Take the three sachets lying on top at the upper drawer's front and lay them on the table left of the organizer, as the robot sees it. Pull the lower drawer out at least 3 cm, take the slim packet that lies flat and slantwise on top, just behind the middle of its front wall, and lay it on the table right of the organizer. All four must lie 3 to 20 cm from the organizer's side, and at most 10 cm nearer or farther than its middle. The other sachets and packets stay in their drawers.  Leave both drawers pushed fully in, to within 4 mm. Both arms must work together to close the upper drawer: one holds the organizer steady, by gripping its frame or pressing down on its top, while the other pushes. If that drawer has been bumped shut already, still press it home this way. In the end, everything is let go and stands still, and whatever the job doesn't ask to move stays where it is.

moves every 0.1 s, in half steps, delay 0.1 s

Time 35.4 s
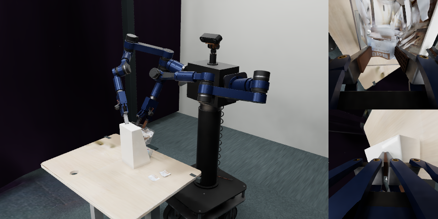C520 R443671649525576440471565570000 L461685663458585467434447446048 E500532

hold
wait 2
L500502500
L501504498
L500506497
L497508498
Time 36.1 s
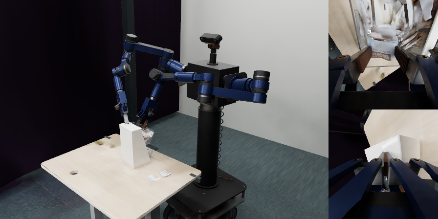C520 R443671649525576440471565570000 L461686663458585467434447447048 E500532

L498506499498500503500
L498502499495500506500
L502498501496500505488
L503496502499500502488
L500498500500500500492
